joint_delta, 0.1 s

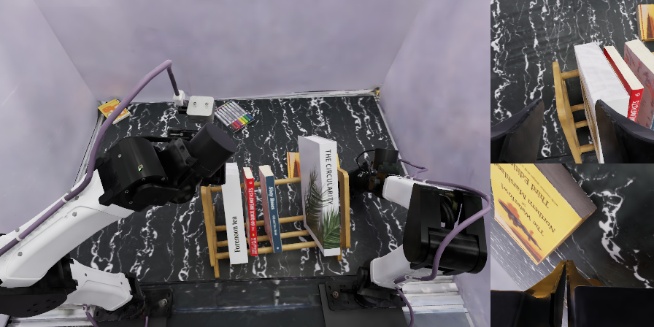R joints -14 88 36 -4 -25 59, 326 -282 38, 59 28 -76, -68 -33 -65, 0. L joints -64 81 103 -74 -43 -41, 217 83 338, 81 -10 -58, -12 -99 0, 50. Camera -119 4 830, 56 -1 -83, -4 -100 -2

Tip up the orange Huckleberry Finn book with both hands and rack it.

R508548481564502505500 L552546513542567492493
